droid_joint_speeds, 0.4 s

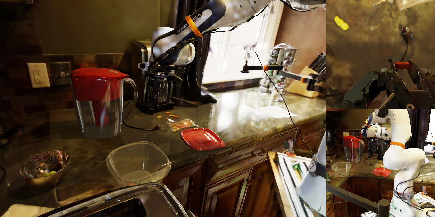R joints -10 19 0 -110 8 136 -44, 640 -104 84, 12 8 -99, -45 89 2, 28. Camera 345 594 409, 30 -88 -38, -94 -34 4

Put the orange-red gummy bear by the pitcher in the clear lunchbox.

[0.19, -0.21, 0.04, -0.15, -0.13, -0.08, 0.44, 1.00]
